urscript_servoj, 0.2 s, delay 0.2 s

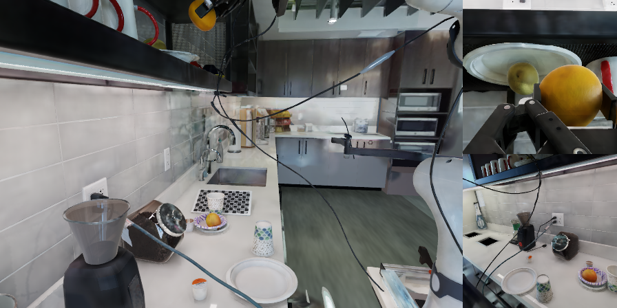R joints 36 -25 -30 -101 -13 131 3, 594 -20 754, 77 9 -63, -10 100 2, 60. Camera 396 632 575, 20 -96 -20, -98 -20 0
servoj([0.6358, -0.4327, -0.5194, -1.7678, -0.2263, 2.2796, 0.0497])
rq_move(82)

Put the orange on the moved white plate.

servoj([0.6652, -0.2364, -0.6055, -1.5579, -0.1362, 2.2738, 0.0043])
rq_move(199)
